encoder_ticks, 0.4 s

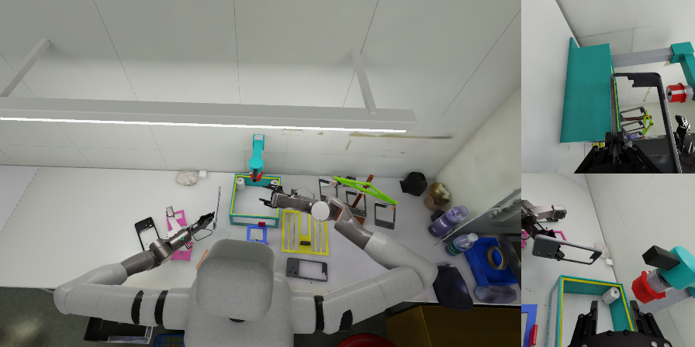R joints 84 69 -95 -117 42 3 17, 446 -57 268, 45 81 -38, 82 -21 53, 44. L joints -20 70 66 -105 -135 1 -31, 426 158 109, 70 -72 -6, -4 -12 99, 6. Camera -126 -46 1235, 57 1 -82, 3 -100 1
3007,2834,965,715,2522,2083,2245,44,1823,2850,2794,855,514,2060,1698,6

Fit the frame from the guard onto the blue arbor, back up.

2988,2789,976,774,2629,2016,2308,43,1869,2838,2797,794,454,2036,1620,0
